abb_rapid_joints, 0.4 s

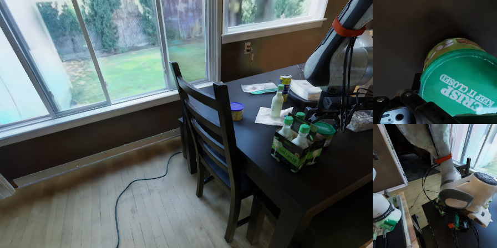R joints -18 18 -16 -139 10 156 -7, 396 -278 56, -2 0 -100, 59 81 -1, 82. Camera 105 394 494, 77 -33 -54, -44 -89 -8
MoveAbsJ [-17.9,18.2,-15.5,-139.1,9.8,155.7,-7.1], vmax, fine, tool0;
g_MoveTo 81.6;

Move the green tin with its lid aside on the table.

MoveAbsJ [-19.8,20.6,-13.6,-138.1,12.5,157.4,-10.5], vmax, fine, tool0;
g_MoveTo 69.5;
